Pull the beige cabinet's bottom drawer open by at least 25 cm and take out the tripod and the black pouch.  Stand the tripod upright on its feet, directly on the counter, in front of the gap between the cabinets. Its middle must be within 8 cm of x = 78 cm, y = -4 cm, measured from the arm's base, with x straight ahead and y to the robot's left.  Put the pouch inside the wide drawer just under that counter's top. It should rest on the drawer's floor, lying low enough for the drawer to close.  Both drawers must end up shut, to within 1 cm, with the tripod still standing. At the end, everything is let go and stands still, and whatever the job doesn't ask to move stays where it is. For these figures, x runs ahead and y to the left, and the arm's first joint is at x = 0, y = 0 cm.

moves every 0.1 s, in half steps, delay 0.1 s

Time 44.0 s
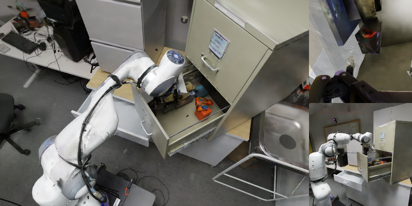C557 R500694382477596513520517404074e435644286

hold
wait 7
R489524504502496514500
R476550508506492527500
R464574510508486538500
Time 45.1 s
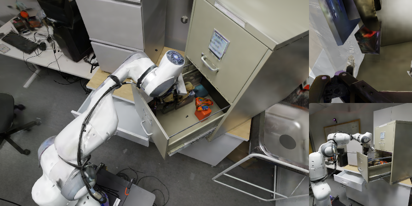C557 R499696383474596513520519404074e436645286

R463590506509484544500
R465590502509484542500
R465582500508486538500
R469566501507488530500
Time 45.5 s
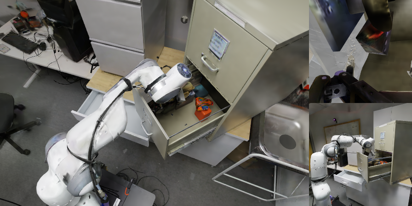C557 R494710384456589513522525406074e439646289

R472552499507490521500
R480528499508492515500
R486508498507496509500
R492496499507498507500
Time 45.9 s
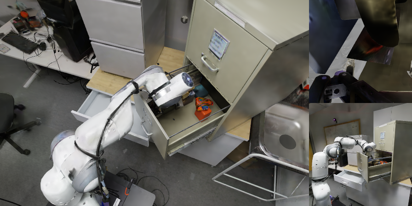C557 R491717385449585512523527407074e441647291

R496492499507498505500
R496492499507498505500
R496494499505498505500
R496494497505498505500
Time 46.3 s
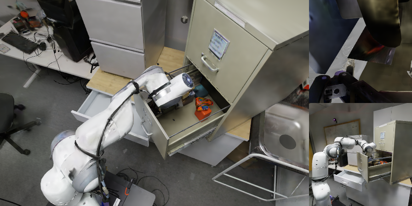C557 R491717385448585513523529407074e441648291

R497496495
R497498495
R495498495
R495498495
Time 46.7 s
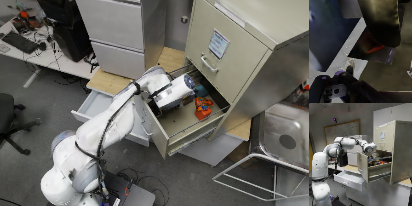C557 R491717385447584514523531408074e441647291

R496498497
hold
hold
hold
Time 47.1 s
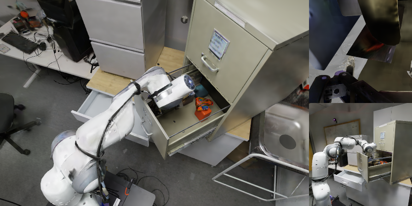C557 R490717384446583514523531408074e441647291

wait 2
R498512500
R494524499498502498500
R494530499
R496534501
R497532504501502494500
R497530506503502494500
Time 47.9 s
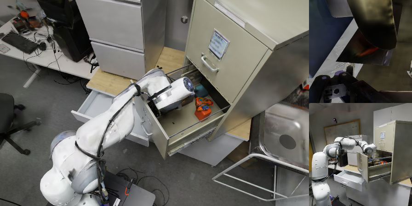C557 R489721383446583514522530407074e440647290

R499524504496502487494
R500520502489502482494
R502516498481502479483
R503514496478504476488
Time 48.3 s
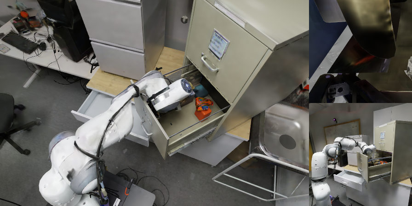C557 R489723383449585511524527407066e439647290

R504516499481506481460
R508516501486506486460
R510512504492506488460
R512510504495504491460
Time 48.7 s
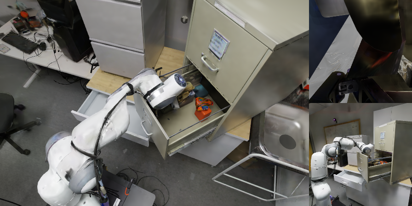C557 R488724382453588506525520405041e438646290

R512510504495504491460
R510512504495504491460
R510512504495504493460
R508512503497502495460
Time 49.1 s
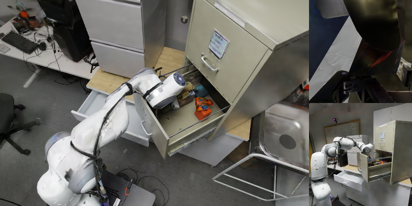C557 R489724383456589506524518405039e438646290

R508512503
R506510501
R506510501
R504510501
